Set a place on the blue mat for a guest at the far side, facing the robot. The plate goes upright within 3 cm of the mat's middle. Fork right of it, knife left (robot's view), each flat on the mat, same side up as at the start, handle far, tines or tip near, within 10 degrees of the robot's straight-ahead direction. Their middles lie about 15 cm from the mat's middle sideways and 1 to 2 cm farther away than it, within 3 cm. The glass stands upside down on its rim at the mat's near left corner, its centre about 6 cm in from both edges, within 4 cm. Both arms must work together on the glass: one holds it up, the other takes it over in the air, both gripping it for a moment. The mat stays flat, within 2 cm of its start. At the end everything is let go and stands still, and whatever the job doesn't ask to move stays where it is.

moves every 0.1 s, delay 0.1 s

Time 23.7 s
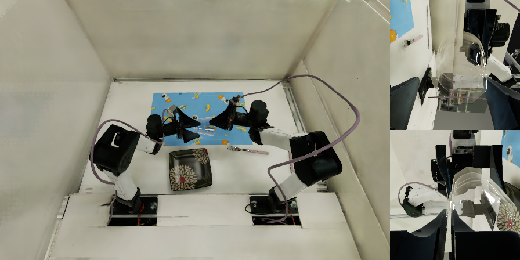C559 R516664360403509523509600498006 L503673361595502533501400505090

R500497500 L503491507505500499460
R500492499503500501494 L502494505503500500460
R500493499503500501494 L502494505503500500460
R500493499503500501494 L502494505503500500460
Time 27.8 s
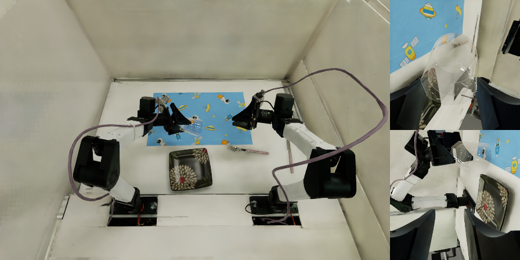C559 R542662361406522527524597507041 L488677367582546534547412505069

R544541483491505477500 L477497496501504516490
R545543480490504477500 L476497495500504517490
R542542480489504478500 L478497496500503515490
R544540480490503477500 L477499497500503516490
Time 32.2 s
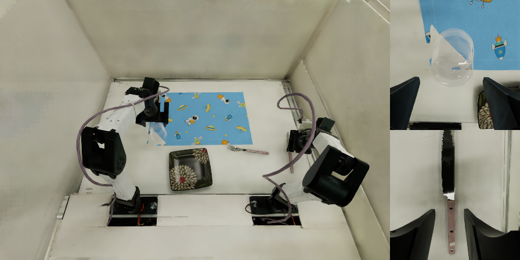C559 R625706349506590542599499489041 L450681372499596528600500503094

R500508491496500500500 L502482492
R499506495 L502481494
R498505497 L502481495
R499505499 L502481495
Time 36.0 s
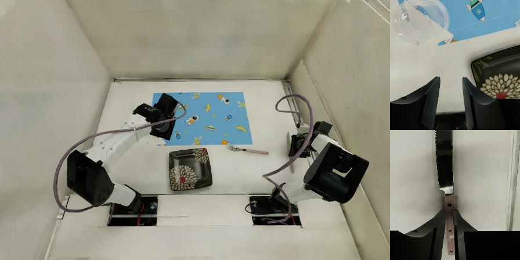C559 R625710346506592538599498489011 L465676352497592539596514476035

R500484500 L507512477509513513500
R500475500 L506511479511513514500
R501474501 L502512482509510513500
R501472502 L506513476510512514500
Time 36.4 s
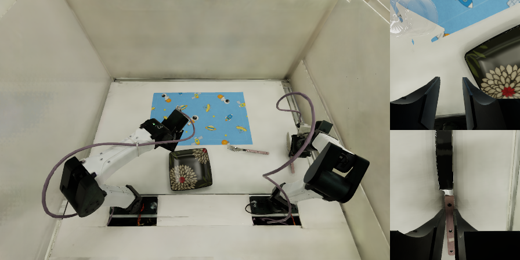C559 R625708345504593536599499489011 L472678343495589546589525461035

R501473501 L506512477511511514500
R501477501 L501512482510508513500
R501481502 L505512478511510513500
R501485502 L504513478512510513500
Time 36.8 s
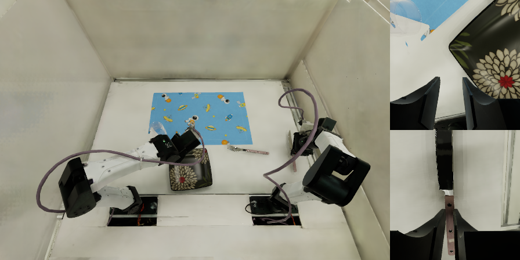C559 R625704345504593536599500489011 L478680333496585553578536448035

R501488502 L501512483511507512500
R502488502503501498490 L505512478512509513500
R503487503503501498490 L504513479513509514500
R503488503503501498490 L499514483512507514500
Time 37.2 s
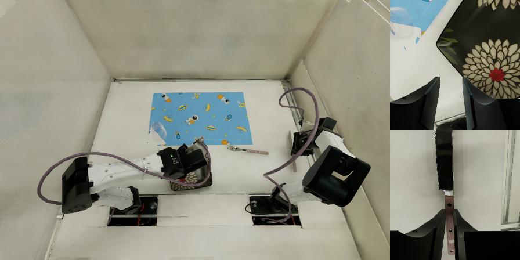C559 R625703345504593535599500489011 L485682325499580560568545442035

R502492503 L500517478511509516500
R501497501 L499515479513509516500
L497513485512507515500
R500502499 L501513481513510515500
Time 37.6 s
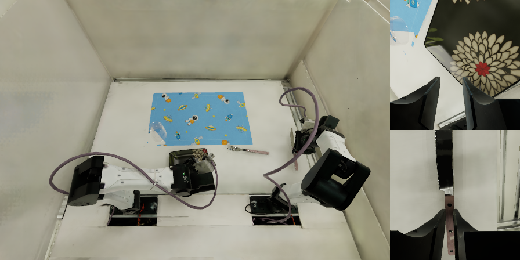C559 R625700346506592538599498488011 L491686315501576565554555436035

L503511482515511515500
L501508487514509513500
L507508482514512513500
L511504482515512512500
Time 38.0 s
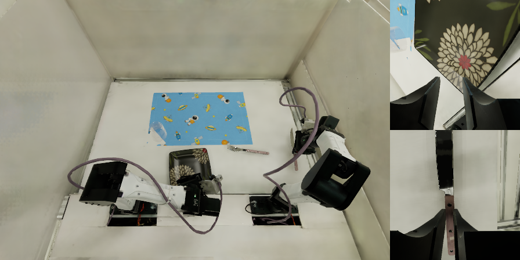C559 R625700346506592538599499488011 L495691305502572570538564433035

L510502488514510510500
L512505484515512511500
L510505487515512511500
L509502491514510510500
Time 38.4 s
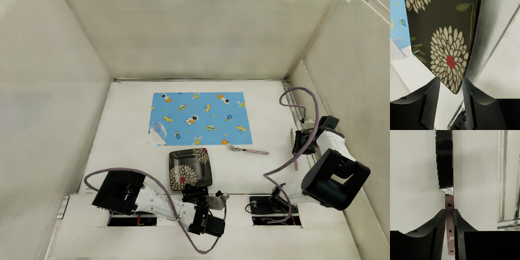C559 R625700346506592538599499488011 L500694297506567574524571434035

L507505494513510509500
L505505501513509509500
L502506511512507507500
L501508516511505506500
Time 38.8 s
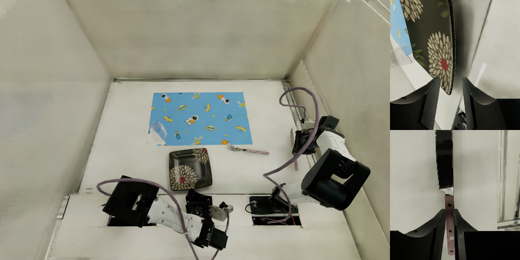C559 R625700346506592538599499488011 L504697292508563577514576436035

L499507520509504504500
L495508522509503505500
L491507521509502506500
L491505520508502506500
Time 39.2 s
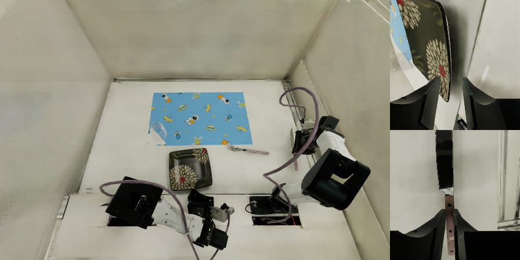C559 R625700346506593538599499488011 L506700293511562577512577437035

L491504520508502505500
L490504521508501506500
L490504522508501505500
L491502520508501505500
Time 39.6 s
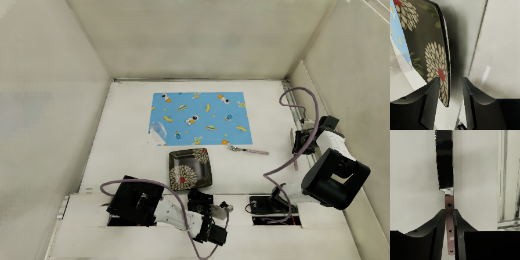C559 R625700346506592538599499488011 L505702295511562578512577437035

L490501518508501505500
L490499515508501505500
L491498514508501505500
L489498514508501505500
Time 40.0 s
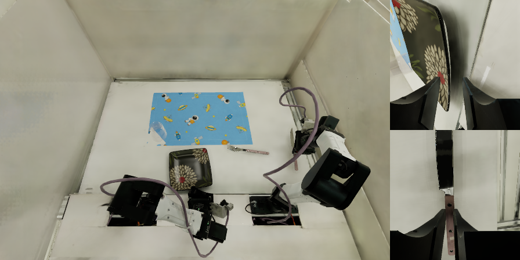C559 R625700346506592538599499488011 L506703297511562577512577437035

L489497514508501505500
L489497514508501505500
L491497512507501505500
L495497508505501503500
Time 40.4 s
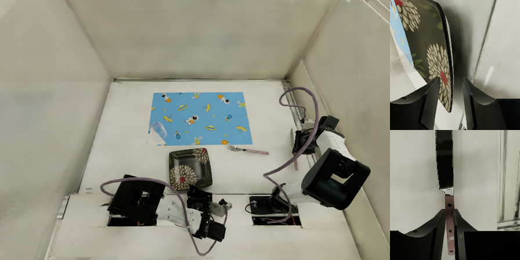C559 R625700346506592538599498488011 L504703298510560579510579439035

L498498504503501502500
L498499502
hold
hold
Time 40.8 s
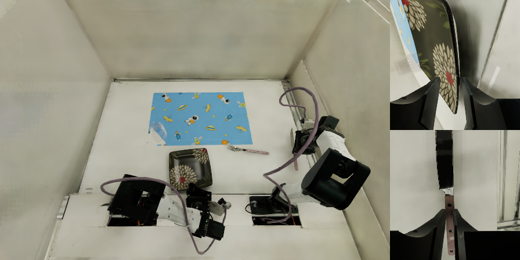C559 R625700346506592538599498488011 L503702300510557582507581442035

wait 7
R494498501500496500490 L498504503
R489496503500492500490 L498508507
R478495507500486500490 L498508509
R468493510500479500490 L502506509
R459492512500474501490 L505504506499501497500
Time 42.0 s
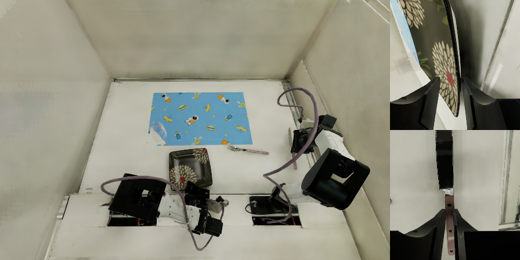C559 R623700347504593538600498494011 L501704303507557582505582443035

R456491512500472501490 L507502504499501496500
R455491513501472501490 L507500503499501496465
R455489514502471501490 L507500502499501495466
R456489515502471501490 L506499501499501496477
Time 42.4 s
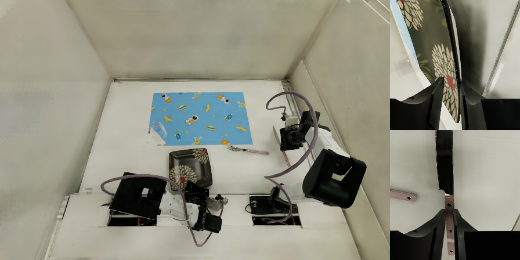C559 R610701351494593535598498520011 L501705304507557582505582443014

R456488516503471502490 L506497501500501497500
R456489517502471502490 L506496501
R455492517501471502490 L506496501
R455494516500470502490 L506491501
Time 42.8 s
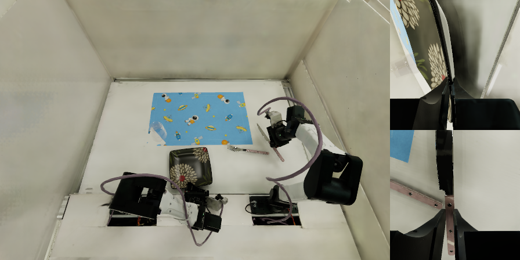C559 R597699356485593534589498546011 L501706305508557582506581442006

R455495515500470502490 L505486500
R455494514501471502490 L505474500
R455494514501471502490 L504463500
R454494514501470503490 L504459500
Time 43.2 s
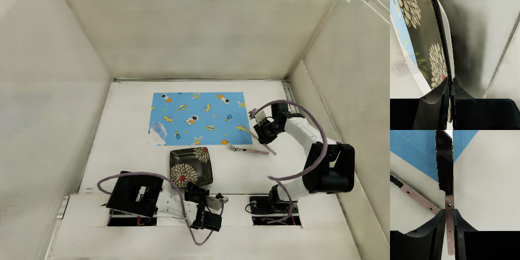C559 R583700361477593528572498569011 L501704304509559580508580440005

R454495514500470503490 L504455502504501500496
R454495513500470503490 L504463504506501500496
R454496512499470503490 L502472505506501501496
R453496511499470503490 L501478505507501502496
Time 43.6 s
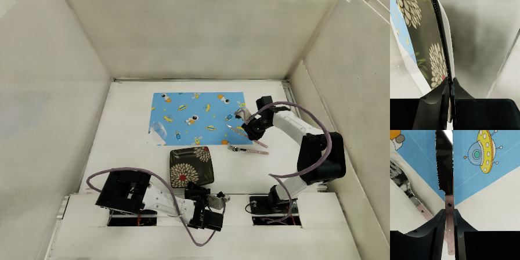C559 R570700366470593520551498586011 L502697303510562578509578437005

R454497511499470503490 L503480505507501501496
R454498509499469503490 L504480505507501500496
R454499508499469503490 L506480505507501499496
R458500506498472503490 L506482505506501499496
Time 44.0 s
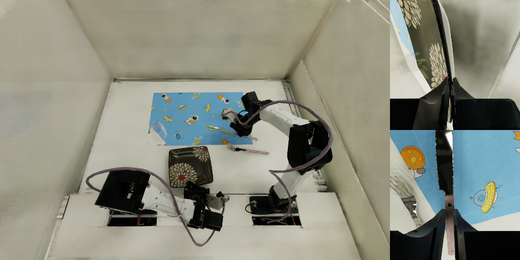C559 R556701372465593511525498597011 L501697304508562578507578437005

R463501504498474503490 L504485505506501499496
R473502500498479502490 L502488506506501499496
R481502498498483502490 L500490506506501499496
R488505496497489503490 L501493505506501499496
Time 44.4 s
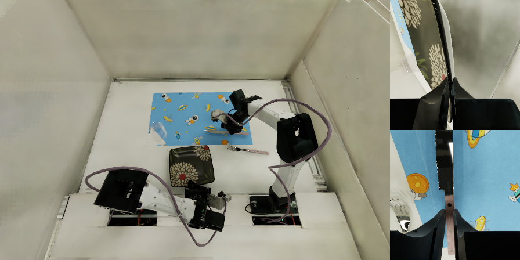C559 R545704375464593503503498600011 L502694304509561579508578438005

R491509496497492503490 L501495504504500499496
R493509495498495503490 L501498502
R493508496498496503490
R493505496499497504490
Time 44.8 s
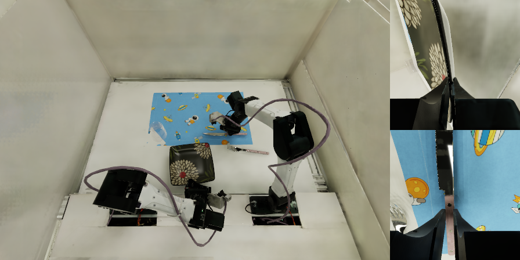C559 R544707375464593501498499600011 L502692305509558581508581442005

R494504495498497503490 L500502499
R494503494498497503519 L500502499
R494502493497497503519 L500502499
R494501493497497503517 L500502500
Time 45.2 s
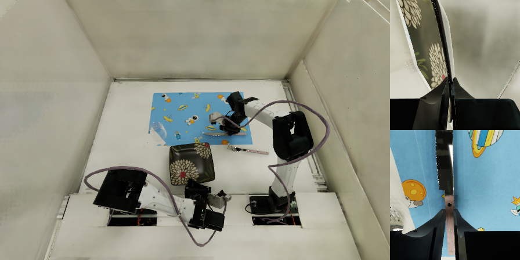C559 R544708375464593502498498600019 L502692305509557581508581442005

R495501492497497503500 L500502500
R495494493497497502500 L500502500
R497488493497498501500 L500502499
R498475494 L500502499
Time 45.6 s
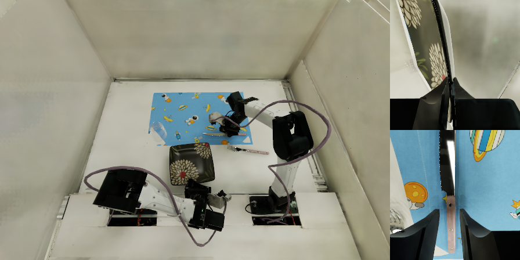C559 R543708375462592500496499600029 L502692305509557581508581442005

R499462498 L500502499
R504457497501503501500
R511459492502506501500
R523459483502511500540
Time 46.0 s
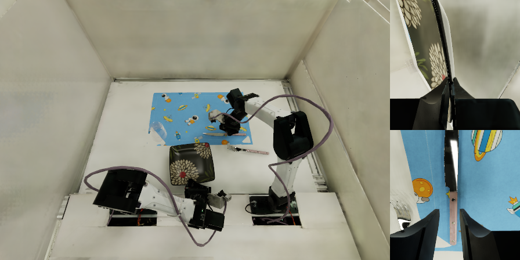C559 R543702374462592498496500600029 L502692305509557581508581442005

R530457478502515500540
R533460479501517499540
R536461480501519499527
R536463479500519498523
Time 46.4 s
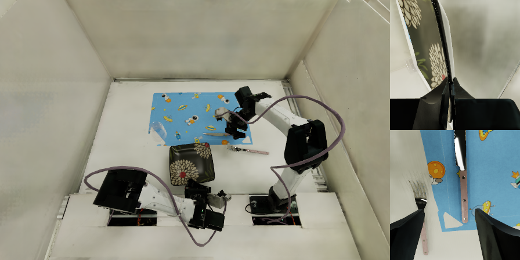C559 R549692369460592504505498600077 L502692305509557581508581442005

R539465477500520497512
R540463476500520497500
R540463476500520496500
R538465476500519496500
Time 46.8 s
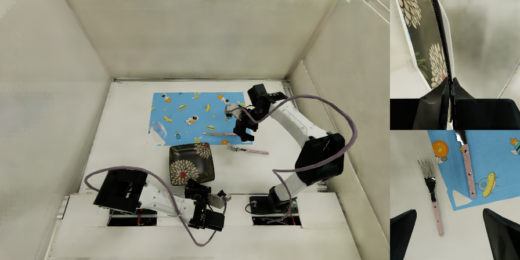C559 R558682364461591511521497598093 L502692305509557581508581442005

R530474480499516496500
R526477482499514496500
R522479485499513497500
R522479487500512497500
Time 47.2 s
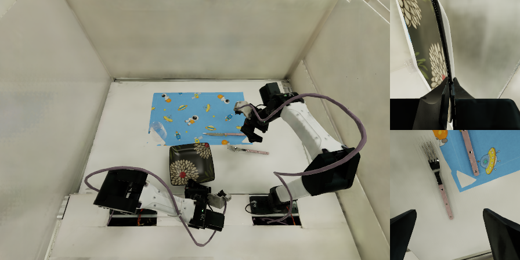C559 R566675360464592515533497594093 L502692305509557581508581442005

R520477490501511497500
R518477492502510497500
R514479495503508497500
R513480496503508497500
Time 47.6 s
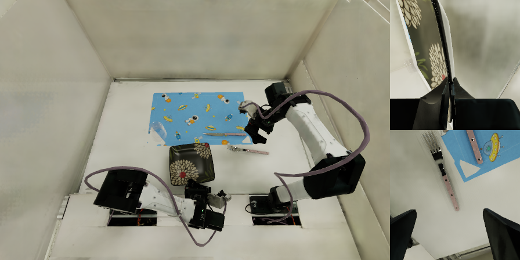C559 R570672357465592516539499592093 L502692305509557581508581442005

R512480497503508497500
R512479498504508498500
R513478498504508498500
R512479498504507498500
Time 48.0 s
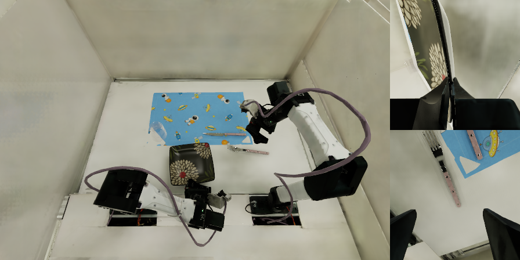C559 R571670356466593517542499591093 L502692305509557581508581442005

R510481498504506497500
R509485499503505497500
R509487499503505497500
R508487500503505498500
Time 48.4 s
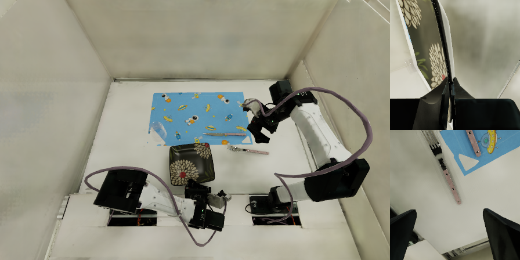C559 R572669355467593518544499590093 L502692305509557581508581442005

R508487500504504498500
R507488501504504498500
R505492500502503498500
R503497500
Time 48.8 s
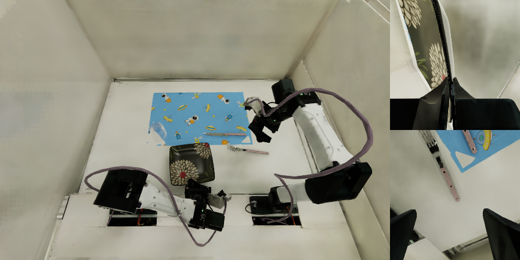C559 R573666355469593521546495588093 L502692305509557581508581442005

hold
R500503500
R499503500
R499503501
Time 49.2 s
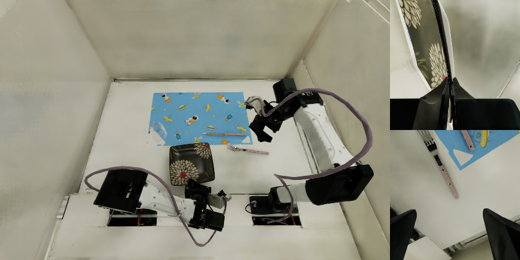C559 R574664355470593522548494588093 L502692305509557581508581442005

R499503501
R499503501
R499503501
R499502501
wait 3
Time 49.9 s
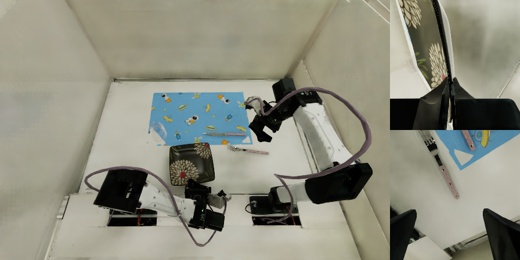C559 R574665355470593521548495588093 L502692305509557581508581442005

hold
R499502500500503501460 L502499509
R499504500500506501460 L505499519499501499496
R499506500499512501460 L509497532499502497496
R500509499499515501486 L510495541499503496496
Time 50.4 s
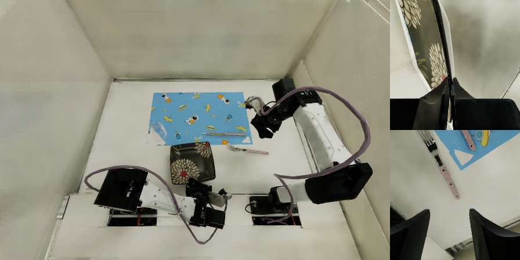C559 R574665355470593522550496586053 L503693308509558581509581442005

R501509499499516501490 L511492540499505495496
R501508500500518501500 L516488540499507494496
R501506501501518501500 L521488540499508493496
R500505501501519501500 L524487542499509492496
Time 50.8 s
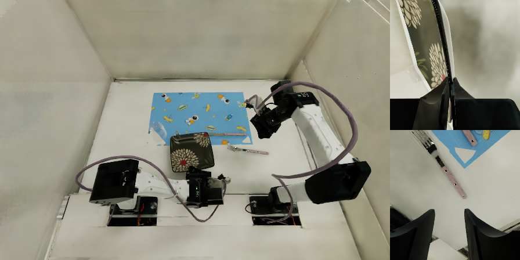C559 R575669355473594522562500578042 L502692321508559581509580441005

R500503500502515501500 L522488530500508491496
R500503500502515500500 L523486531501508490496
R500503500502515500500 L525483533501509489496
R500504500502517500500 L528481541501509487496
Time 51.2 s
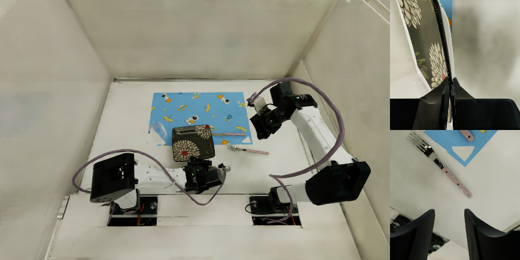C559 R575671354476594524574501568042 L503692332509560579507579439005

R499503501502514500500 L526481535502507486496
R500504501502514500500 L528478537504507486496
R499504501502515501500 L532477538504509485496
R500505500501517501500 L537476545504510484496
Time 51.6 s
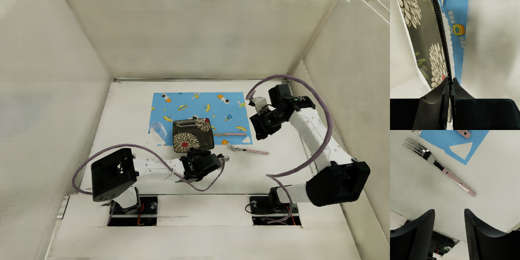C559 R575673354479594526582502557042 L503691342510561578506578438005

R500503500502514500500 L536476539504508484496
R500503501502514500500 L539472543506508483496
R500504501502515500500 L542467545507510482496
R500505501502517500500 L546464552508511480496
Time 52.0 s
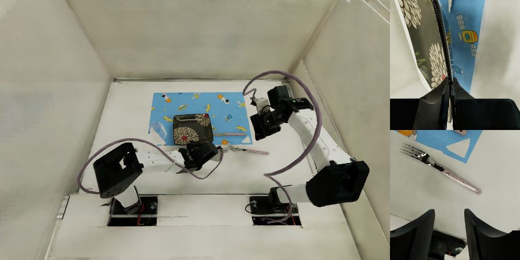C559 R575675353483595527589504545042 L502693352510564577503577436005

R500504501502514500500 L543464545508509480496
R500503501502515500500 L542462548510509480496
R500504501502516500500 L542462549510510481496
R500505500502518500500 L545461556510511480496
